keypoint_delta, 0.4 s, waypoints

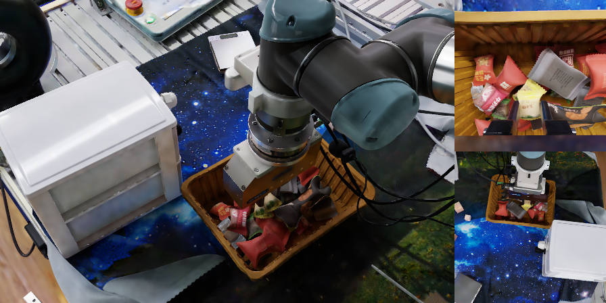R 74 664 417, 0 100 1, 83 -1 56, 25. Camera 724, 1 79 61, 100 -1 0

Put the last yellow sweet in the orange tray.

R503511504488500491510500506
